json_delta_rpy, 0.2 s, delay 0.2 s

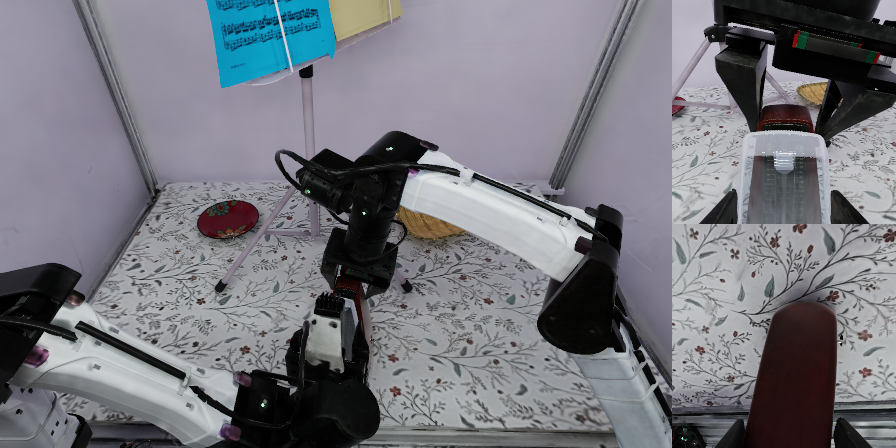R 232 3 175, 7 17 -98, -20 -96 -18, 51. L 163 21 169, 97 -19 -12, -19 -98 2, 55. Camera -177 10 653, 76 3 -65, 3 -100 -1

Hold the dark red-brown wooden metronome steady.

{"right": {"grip": 0.51}, "left": {"grip": 0.57}}
